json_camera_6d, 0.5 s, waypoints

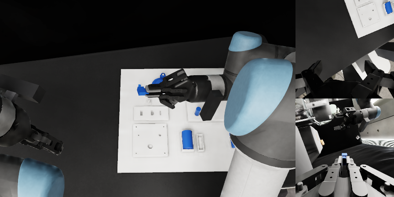R 12 -20 750, -94 5 -33, 20 -71 -68, 8. L -231 97 626, 16 41 90, 92 26 -28, 85. Camera 900, 0 -48 -88
{"right": {"position": [0.012, -0.020, 0.750], "rotation": [0.265, 0.706, -0.657, 0.199, -0.706, -0.679], "gripper": 0.008}, "left": {"position": [-0.231, 0.097, 0.626], "rotation": [0.346, -0.876, 0.335, 0.925, 0.259, -0.278], "gripper": 0.085}}

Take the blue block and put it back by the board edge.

{"right": {"position": [0.012, -0.019, 0.751], "rotation": [0.256, 0.701, -0.665, 0.194, -0.712, -0.675], "gripper": 0.000}, "left": {"position": [-0.270, 0.135, 0.591], "rotation": [0.504, -0.766, 0.399, 0.863, 0.436, -0.254], "gripper": 0.085}}
